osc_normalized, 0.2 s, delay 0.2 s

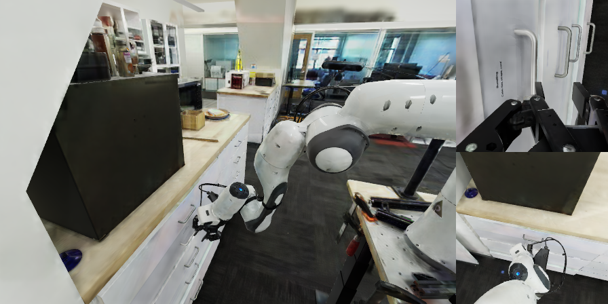R 699 -28 -231, 48 0 -88, -88 2 -48, 37. Camera 420 471 469, 27 -85 -45, -95 -32 3

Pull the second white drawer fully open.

[0.064, -0.004, -0.046, 0.000, 0.000, 0.000, 0.13]
